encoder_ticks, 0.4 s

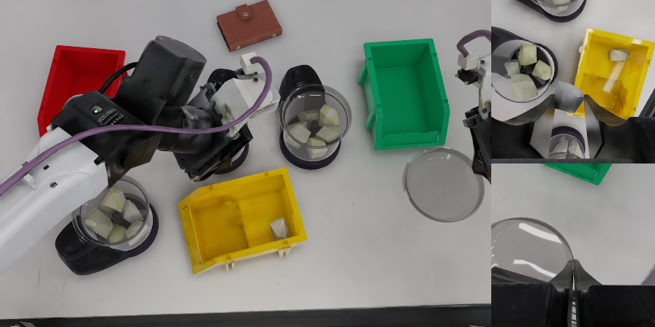R joints -5 75 66 -60 -12 -28, 266 -311 167, 39 16 -91, 41 -91 1, 3. L joints -37 88 74 -38 19 21, 284 45 176, 25 -59 -77, -90 -43 3, 33. Camera -1 13 868, 36 0 -93, -1 -100 0
1988,2901,2804,1367,1917,1734,3,1628,3054,2896,1617,2267,2284,33

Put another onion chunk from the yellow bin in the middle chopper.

1988,2901,2804,1367,1917,1734,0,1663,3281,3163,1431,2062,2094,29
